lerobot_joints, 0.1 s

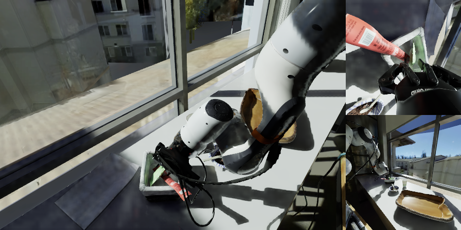R joints 33 35 -20 -121 -32 189 134, 653 204 92, 53 7 -85, 84 12 53, 45. Camera 333 566 645, 48 -67 -56, -83 -55 -7
{"j1.pos": 32.9, "j2.pos": 35.2, "j3.pos": -20.2, "j4.pos": -121.3, "j5.pos": -32.0, "j6.pos": 188.9, "j7.pos": 134.1, "grip.pos": 51}

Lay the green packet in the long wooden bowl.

{"j1.pos": 32.9, "j2.pos": 35.2, "j3.pos": -20.2, "j4.pos": -121.2, "j5.pos": -32.0, "j6.pos": 188.9, "j7.pos": 133.9, "grip.pos": 46}
